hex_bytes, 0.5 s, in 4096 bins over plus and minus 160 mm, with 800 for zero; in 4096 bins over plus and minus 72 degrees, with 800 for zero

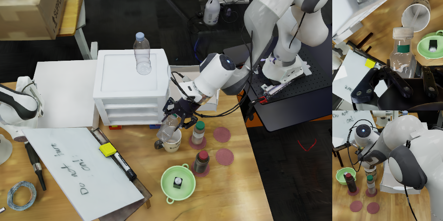R 14 960 513, -56 79 -25, 78 40 -48, 55. Camera 1255, 0 86 52, 100 0 0

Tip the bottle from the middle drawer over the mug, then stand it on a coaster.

AD5C9660A7F6A605D2D49
